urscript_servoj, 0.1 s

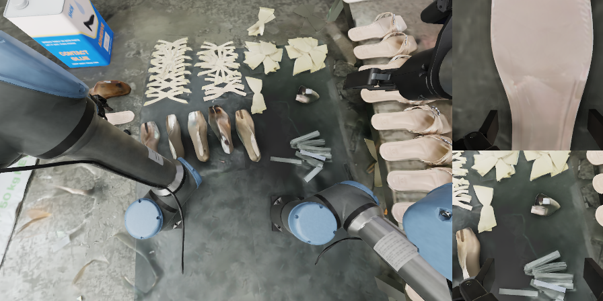R joints -65 -45 -116 -84 78 23, 325 -308 410, 46 -2 -89, -4 -100 0, 88. L joints -38 -110 -120 -40 90 -54, 409 564 8, 0 1 -100, 96 27 0, 88. Camera 88 -3 751, 23 2 -97, 2 -100 -2
servoj([-1.1409, -0.7925, -2.0176, -1.4651, 1.3640, 0.4012]) # right
rq_move(0) # right
servoj([-0.6557, -1.9191, -2.0913, -0.7031, 1.5788, -0.9365]) # left
rq_move(0) # left

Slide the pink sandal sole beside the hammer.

servoj([-0.6532, -1.9257, -2.0904, -0.7017, 1.5753, -0.9363]) # left
rq_move(22) # left
